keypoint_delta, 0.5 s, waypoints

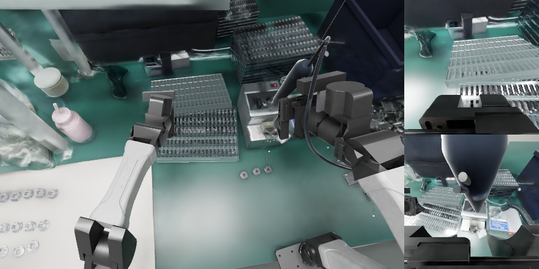R 233 542 284, -22 64 74, 96 2 27, 74. L -123 726 349, -2 76 65, 100 0 3, 5. Camera 788, 0 91 41, 100 0 0

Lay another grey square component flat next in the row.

R500500500500500500500500500 L502445489501483518512484518
